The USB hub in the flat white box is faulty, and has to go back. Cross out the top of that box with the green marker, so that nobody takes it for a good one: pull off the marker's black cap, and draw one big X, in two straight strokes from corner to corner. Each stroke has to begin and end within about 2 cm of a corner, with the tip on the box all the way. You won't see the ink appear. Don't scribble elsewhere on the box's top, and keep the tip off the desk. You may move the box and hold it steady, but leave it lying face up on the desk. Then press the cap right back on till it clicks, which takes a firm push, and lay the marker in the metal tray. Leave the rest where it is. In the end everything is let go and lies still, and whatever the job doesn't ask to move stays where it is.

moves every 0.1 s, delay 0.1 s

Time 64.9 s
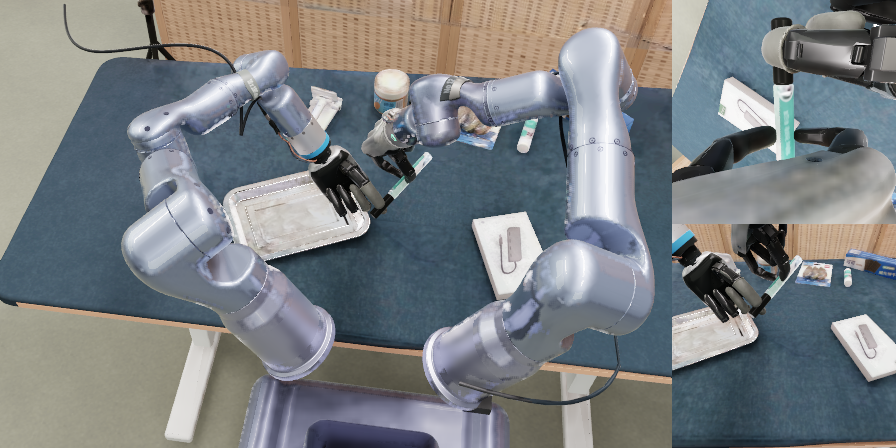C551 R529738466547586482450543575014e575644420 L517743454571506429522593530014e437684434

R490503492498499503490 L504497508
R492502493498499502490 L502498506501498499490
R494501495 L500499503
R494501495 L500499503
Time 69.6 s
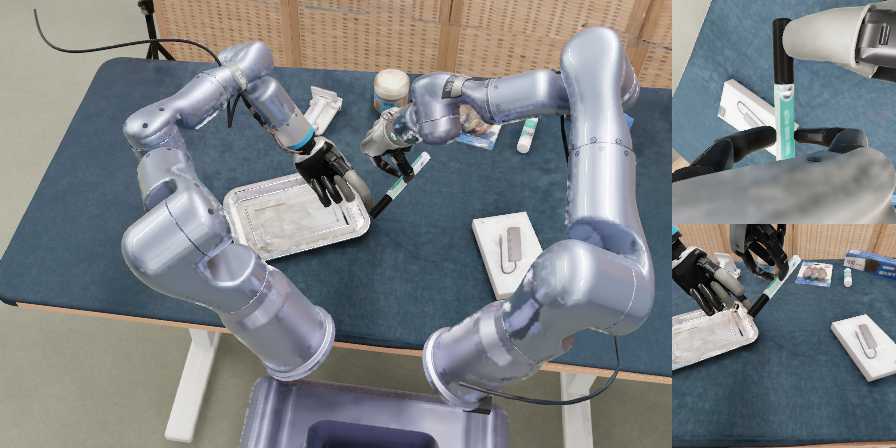C551 R528738465546587482449543575014e575644419 L509743460571510430521592534050e435683434

L463493509514497504505
L476496505510498503500
R490509503501501503490 L475496504511498503506
R479517506502503507490 L470492504515498504506
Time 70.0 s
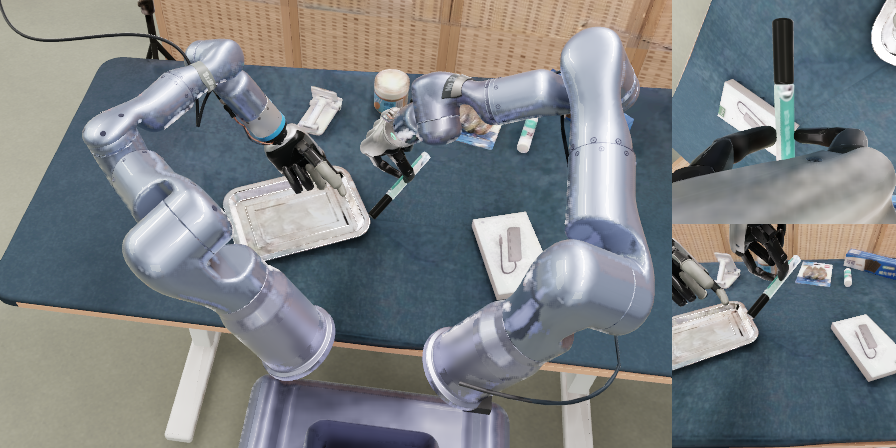C551 R527738466545587482449542575014e575644420 L498741463572523435516586548054e423680428

R485514503501502505490 L474495505511498504500
R484515504501501505490 L478496504509498503505
R478519509501503508490 L476494504512498503505
R478520506501503508490 L474495505512498503500
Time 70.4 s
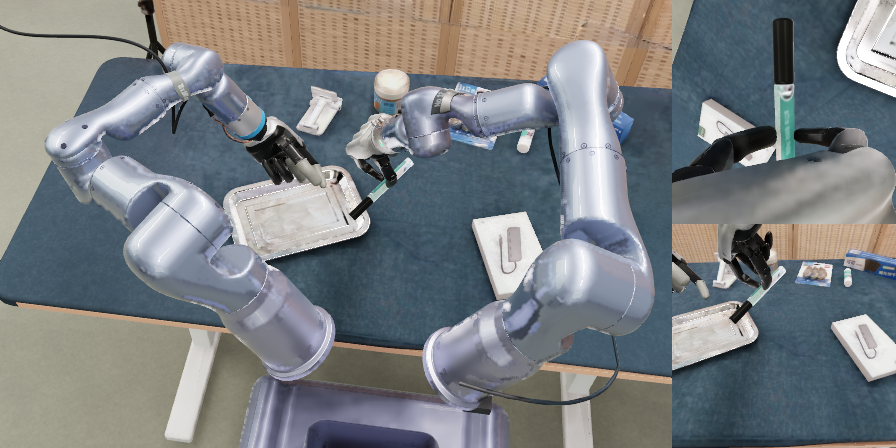C551 R519744468536591482448536578014e573652421 L488738465572537441511578562058e413678421

R478520506501503508490 L475495505512498503506
R476522508502503509490 L473494504512498503506
R478521507501503508490 L474495504511498504500
R477522506501503508490 L474495504512497504505
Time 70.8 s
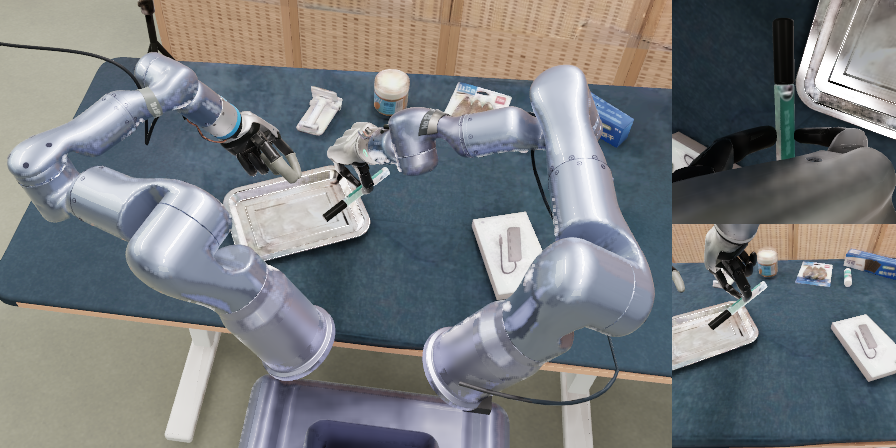C551 R509753471523596483448527581014e569664422 L477736467571551451505565576061e404676410

R474522507502503509490 L472493504513498503505
R478521505501502508490 L473495504512498503500
R477521506501503508490 L474494505512497503506
R475522508502504509490 L473494504513497504506
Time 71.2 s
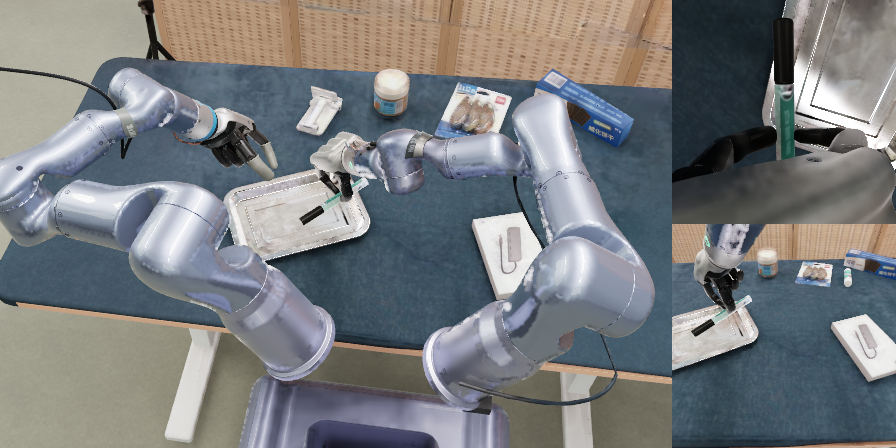C551 R500760474512598485448519583014e566674421 L468734468570560461502553585063e399675401

R477521505501503508490 L474495504511498504500
R480523504501502508490 L472494504513498504505
R479525507501503508490 L467492505516497504505
R487519502500502505490e485514492 L476495502511497502500
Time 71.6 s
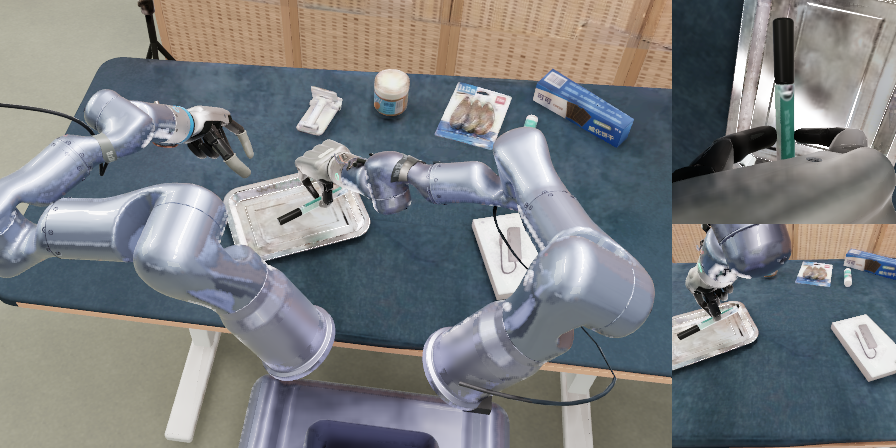C551 R489769478497599487451510586014e560686417 L456731470566572478496533594067e395676387

R494517499500501503490e489508495 L476495503511497502506
R499518502 L472492504514498503506
R500515501501500500490 L476495503510497503500
R499511499 L481495502509498502505
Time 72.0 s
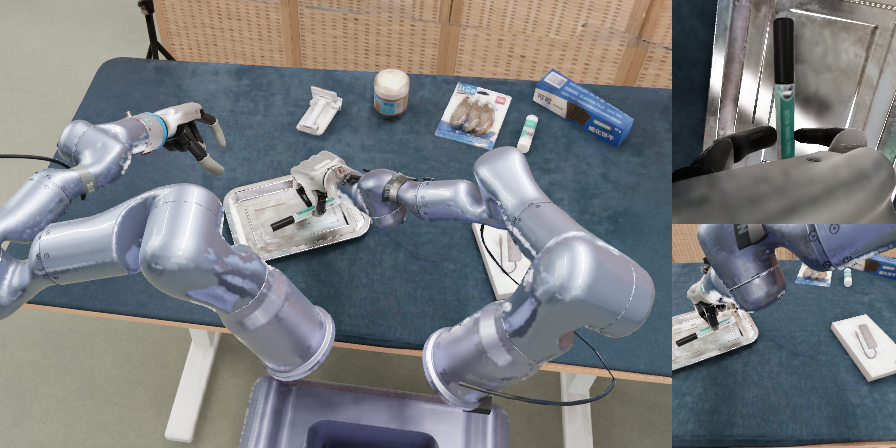C551 R488775478494599487451508587014e556691414 L447730471564576490493519598070e395677376

R501509500 L481495503510499502505
R501509500500501501490 L478496502509497502500
R500507500 L484497501507498501500
R501504500e496496501 L488498501506499501505
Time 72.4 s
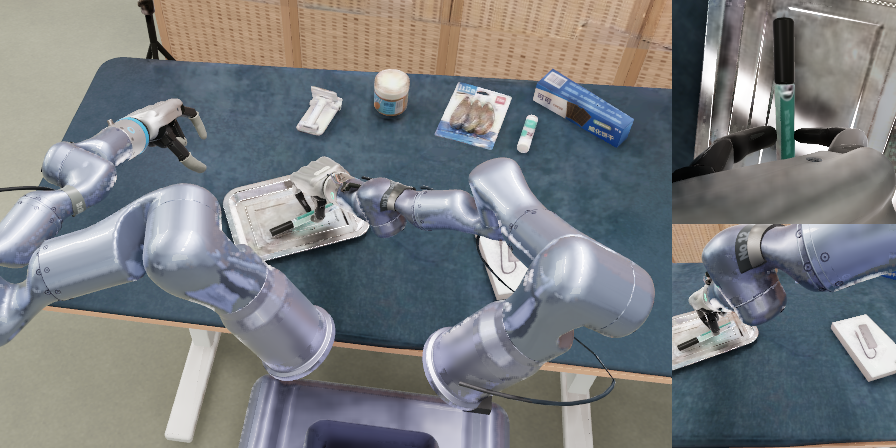C551 R487778478493599488451507587014e554694413 L440728472561579501491506599072e396678368

Re496493504 L489498501504499501505
R502501500 L490499501503499501500
L491499501503499500500
L492499500503498500500
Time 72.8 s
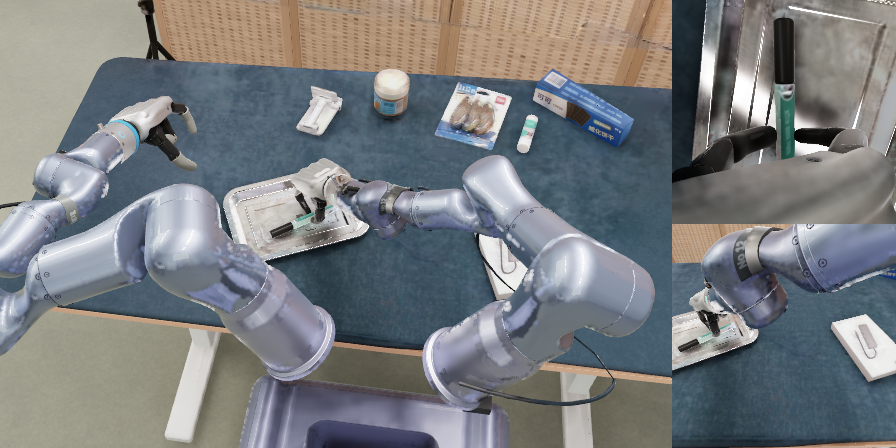C551 R487779478493599488452507587014e553693413 L436727473560580506490499600074e396678365

L491499500503498501500
L492499500503499501500
Re497495502 L495499500
Re497495502 L497501499
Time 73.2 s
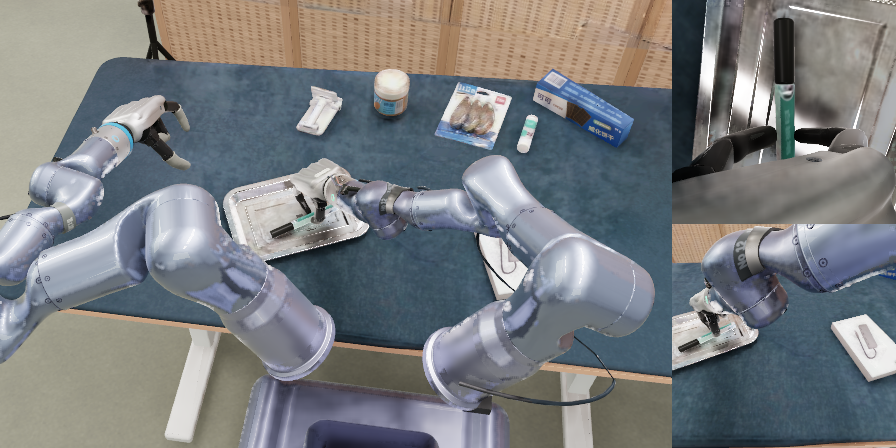C551 R487779478492599487452507587014e553692413 L433726473559580511489495599074e397678362

hold
hold
hold
hold
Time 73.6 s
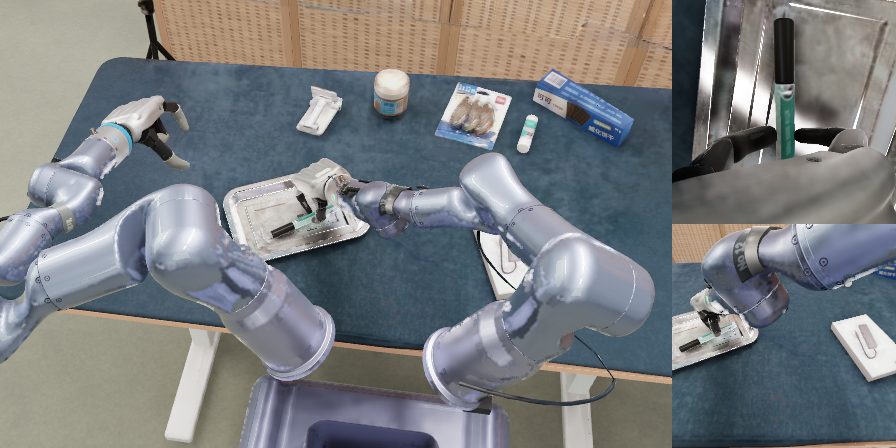C551 R488779478493599488452507587014e553692413 L433726473559580511489495599074e397677362

hold
hold
hold
hold
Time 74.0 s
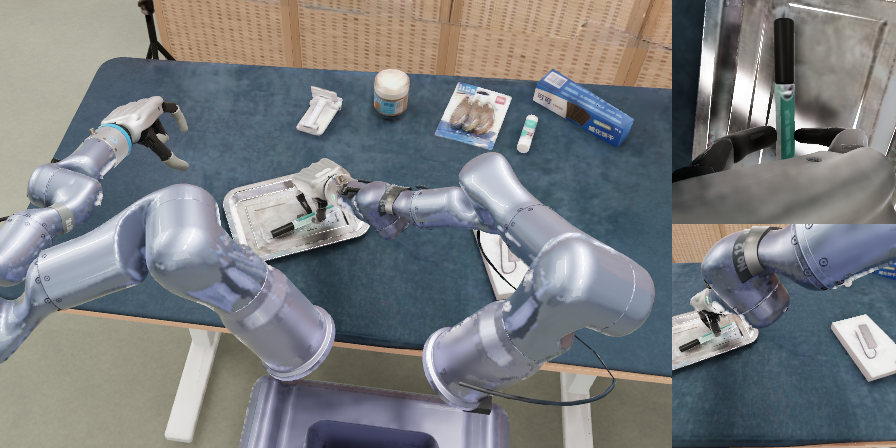C551 R488779478493599488452507587014e553691413 L433726473559580511489495599074e397677362

R500500500500500500514
R500500500500500500510
R500500500500500500508
hold
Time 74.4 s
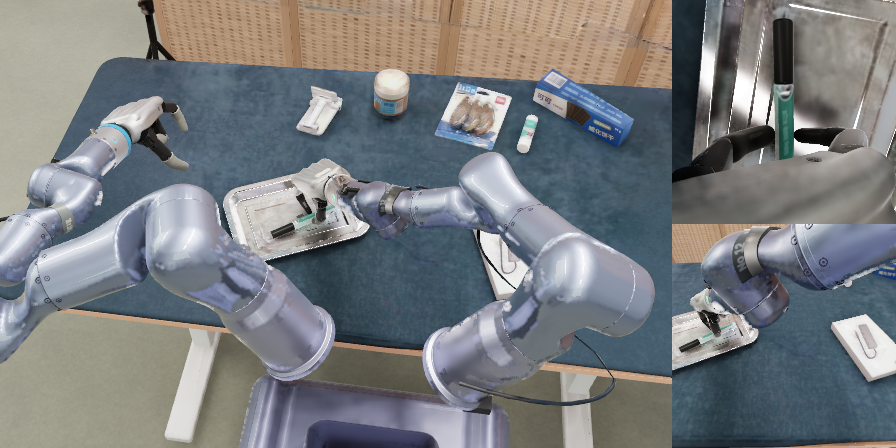C551 R488779478493599488452507587016e553691413 L433726473559580511489495599074e397677362

hold
hold
R500499500500500500519
R500499500500500500519
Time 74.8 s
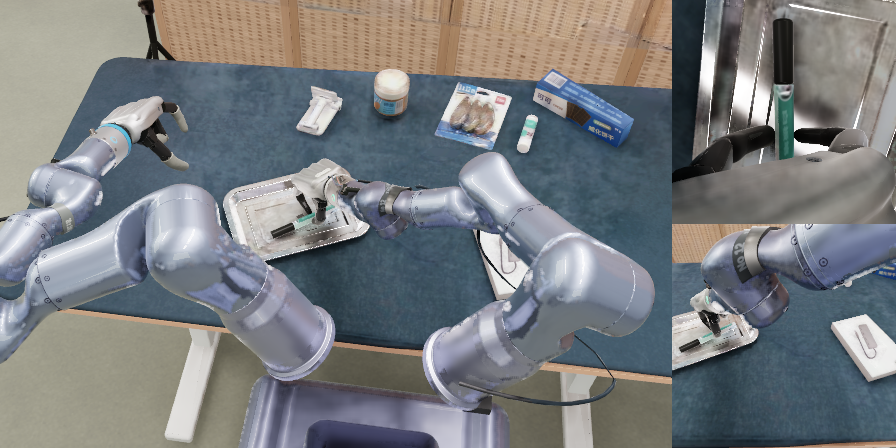C551 R487779478493599487452508587023e553691414 L433726473559580511489495599074e397677362

R500490501500500500519
R501481501500500500512
R505471500501500500518
R510466499501500500514
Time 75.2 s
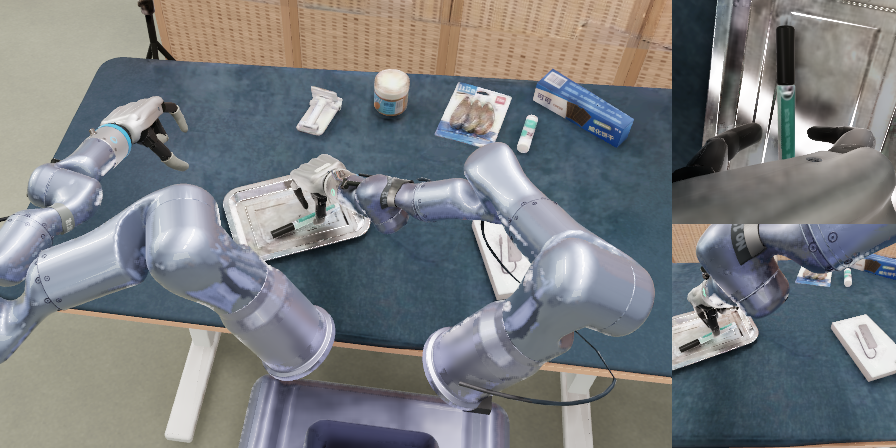C551 R488774477493599487451508587041e555687416 L433726473559580511489495599074e397677362

R520463496500500500518e526461516
R527461495500500500514e530458513
R531460494501500499518
R531459493501501500513
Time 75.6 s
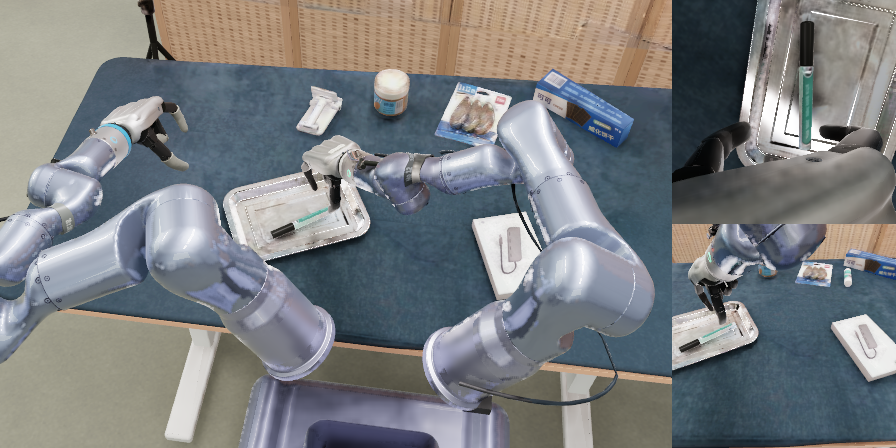C551 R495760475492599487451507587060e565673421 L433726473559580511489495599074e397677362

R529463494500501500515
R526467495500500500511
R514480497500500500508
R505493499
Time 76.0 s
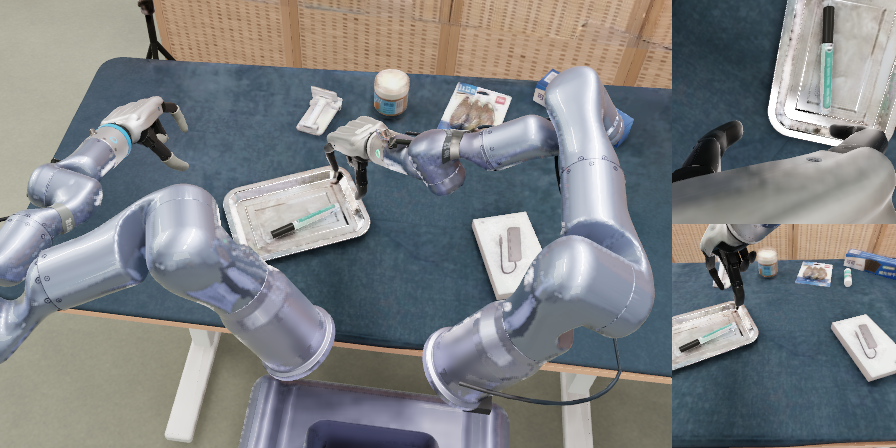C551 R506745473492599488452507587074e576661422 L433726473559580511489495599074e397677362

hold
hold
hold
hold
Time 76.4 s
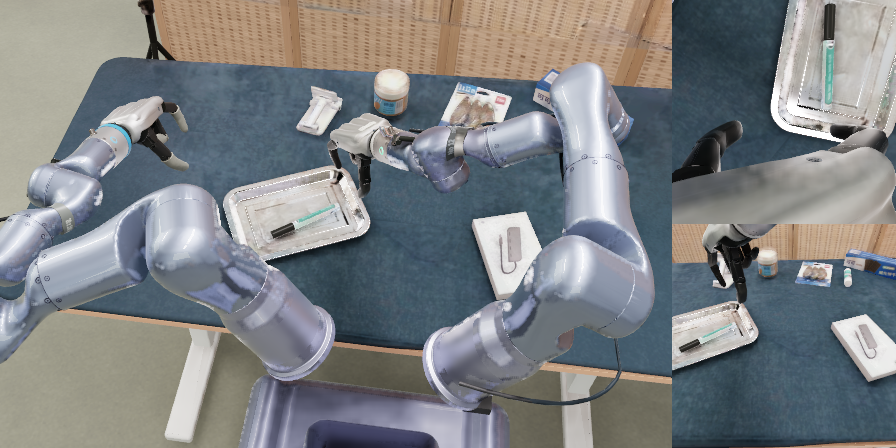C551 R506745472492599487452507587074e577659422 L433726473559580511489495599074e397677362

hold
hold
hold
hold
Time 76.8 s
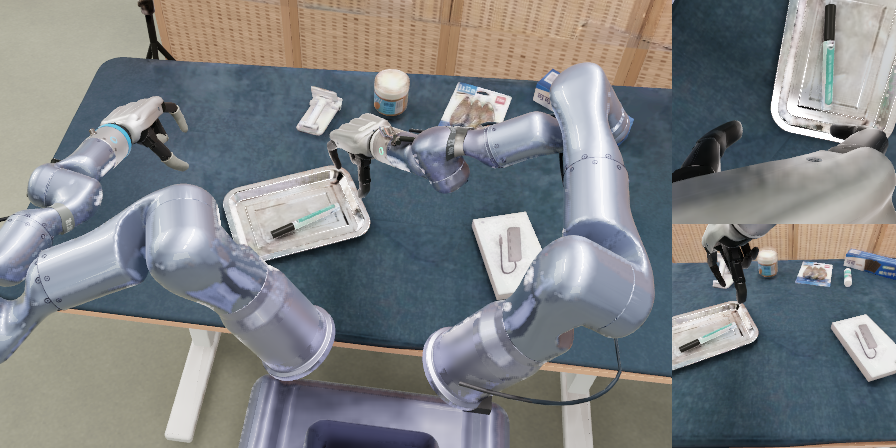C551 R506745472492599487452507587074e577659422 L433726473559580511489495599074e397677362

hold
hold
hold
hold
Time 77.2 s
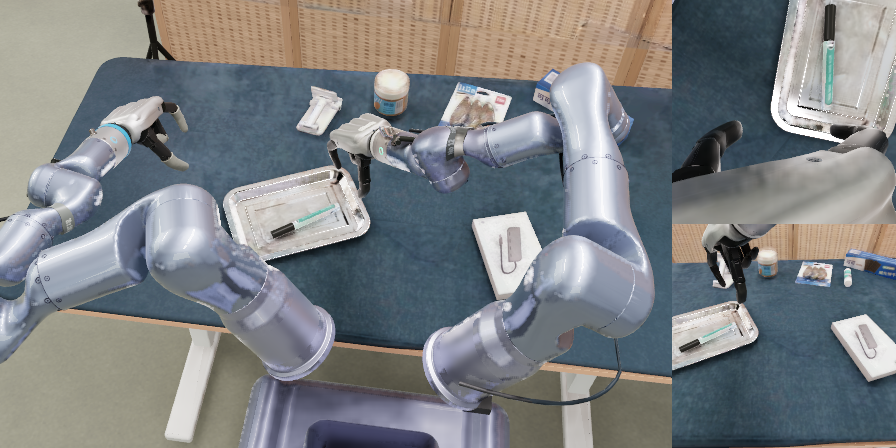C551 R506745472492599487452507587074e577659422 L433726473559580511489495599074e397677362

hold
hold
hold
hold
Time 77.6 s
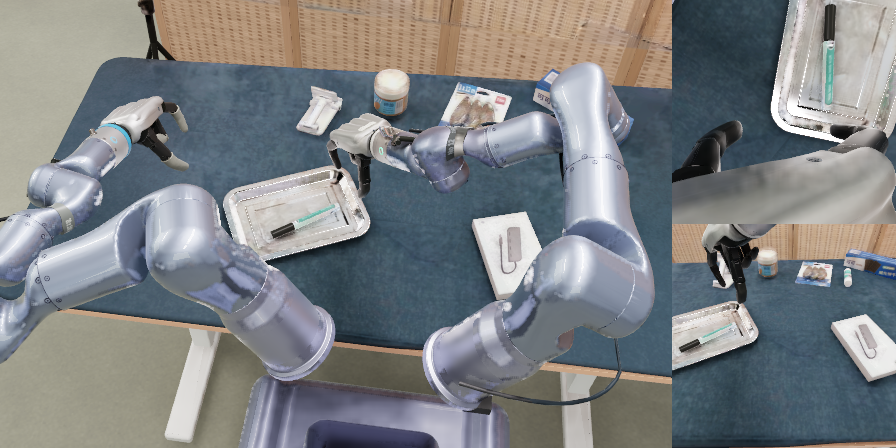C551 R506745472492599487452507587074e577659422 L433726473559580511489495599074e397677362

done
